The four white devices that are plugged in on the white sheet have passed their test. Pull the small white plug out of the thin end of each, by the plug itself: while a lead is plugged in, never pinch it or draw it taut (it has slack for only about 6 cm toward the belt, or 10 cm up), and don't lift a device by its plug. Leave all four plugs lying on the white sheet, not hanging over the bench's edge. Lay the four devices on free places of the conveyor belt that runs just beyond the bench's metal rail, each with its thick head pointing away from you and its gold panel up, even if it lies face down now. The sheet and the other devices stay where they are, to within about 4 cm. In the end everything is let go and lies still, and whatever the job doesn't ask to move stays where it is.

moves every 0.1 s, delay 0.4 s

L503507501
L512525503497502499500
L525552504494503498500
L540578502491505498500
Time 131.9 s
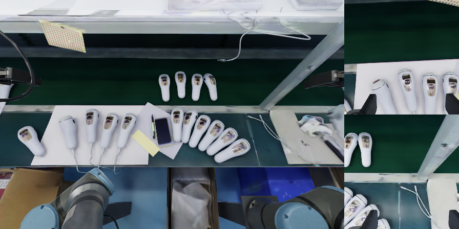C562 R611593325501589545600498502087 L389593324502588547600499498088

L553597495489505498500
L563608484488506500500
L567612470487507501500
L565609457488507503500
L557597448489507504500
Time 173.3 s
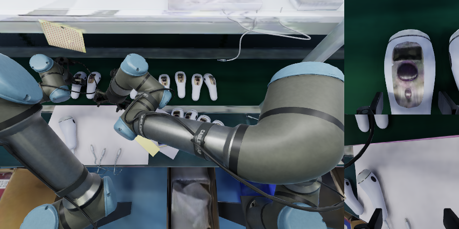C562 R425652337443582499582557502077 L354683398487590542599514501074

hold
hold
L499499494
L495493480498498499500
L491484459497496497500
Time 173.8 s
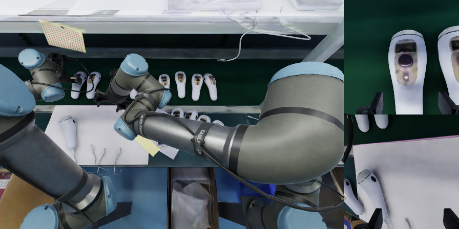C562 R425652337443582499582557502077 L355673393487590542599514501074

L489476438496493495500
L491473420495491494500
L496475406494490493500
L505480396493489493500
L515487392494488492500
L526496394494487491500
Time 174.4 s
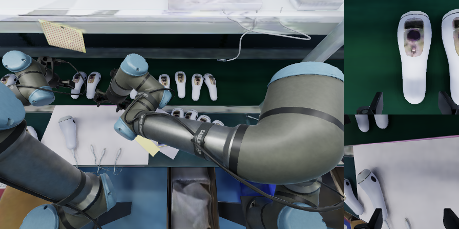C562 R425652337443582499582557502077 L353669380488591539599511505074

L535506400495487490500
L541515410496488490500
L543521423497488491500
L541524438497490492500
L537525453498491493500
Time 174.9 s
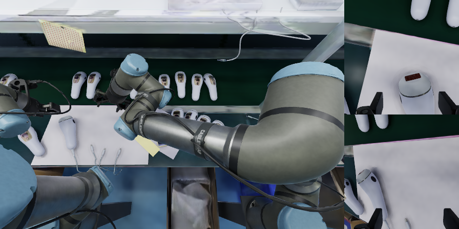C562 R425652337443582499582557502077 L358661329494596527597499525074

L529521467498494495500
L518514481499496497500
L508507491
L502503497
hold
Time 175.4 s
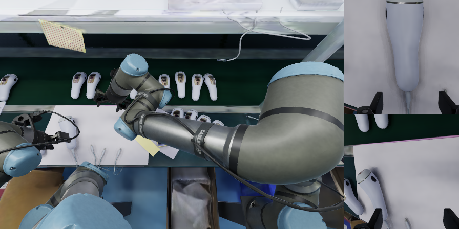C562 R425652337443582499582557502077 L376671299503597522590488541074

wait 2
R495501500
R483503502501498500500
R465508503503495499500
R448515503505492499500
R436519502506491498500
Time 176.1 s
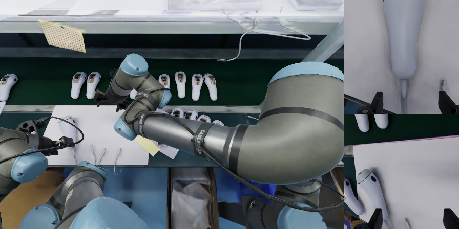C562 R425652337443582499582557502077 L380673295504598521589487543074

R430523499506490498500
R428527495507489498500
R430530491507489498500
R435532488507489498500
R444532486506490498500
